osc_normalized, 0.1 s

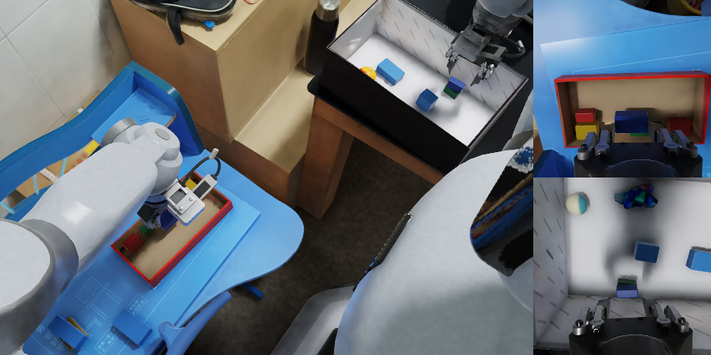R 157 -541 60, -1 -17 -99, 100 -3 0, 48. L 470 30 7, 12 -1 -99, 11 99 0, 46. Camera 126 184 912, 24 -33 -91, -81 -58 0

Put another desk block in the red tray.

[0.004, -0.001, -0.022, 0.000, 0.000, 0.000, -0.06, -0.002, -0.003, -0.027, 0.000, 0.000, 0.000, 0.12]
